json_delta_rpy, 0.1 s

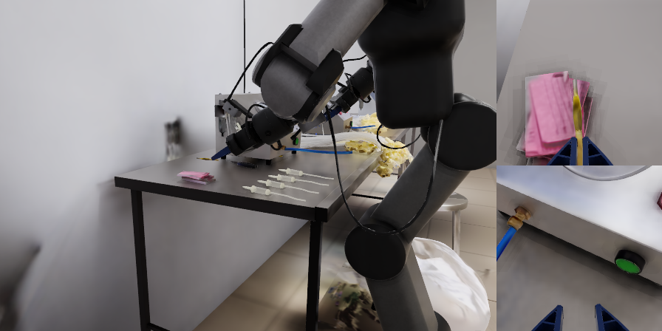R 284 -299 124, 66 35 -67, 47 -89 0, 20. L 430 125 65, 84 9 -53, 10 -99 -1, 3. Camera -117 952 265, 47 -86 -22, -88 -48 0

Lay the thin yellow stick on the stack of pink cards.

{"right": {"grip": 0.20}, "left": {"position": {"x": -1.5, "y": 2.0, "z": 0.3}, "rotation": {"roll": 0.0, "pitch": 0.2, "yaw": 0.6}, "grip": 0.00}}
